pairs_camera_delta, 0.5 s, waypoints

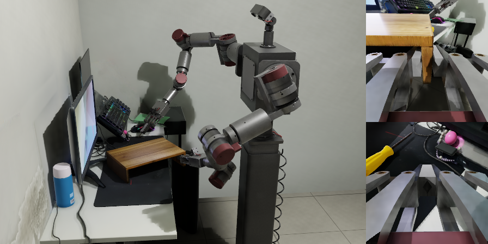R -216 47 2232, -54 75 -38, -75 -23 62, 0. L -7 163 1929, -55 -3 84, 82 -20 53, 13. Camera 856, 0 -94 -34

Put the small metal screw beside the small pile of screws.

R: position x=+0 y=+13 z=+10 rotation rx=+0.0 ry=+0.5 rz=+0.1 grip=+14 | L: position x=+0 y=+0 z=+0 rotation rx=+0.0 ry=+0.0 rz=+0.1 grip=-13
